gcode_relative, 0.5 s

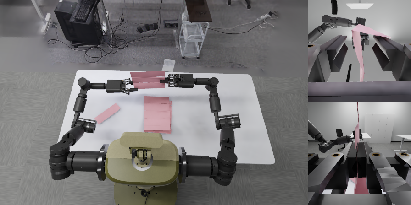R 534 -87 398, -2 100 1, 100 2 2, 1. L 528 83 324, 1 -100 5, 100 1 1, 39. Camera -142 -41 1379, 46 0 -89, 4 -100 2

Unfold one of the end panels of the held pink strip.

T1 G91 G1 X0.0 Y0.0 Z0.0 A0.0 B0.0 C0.0 S0.0
T2 G91 G1 X3.4 Y-2.0 Z-10.3 A0.0 B0.0 C0.0 S40.0
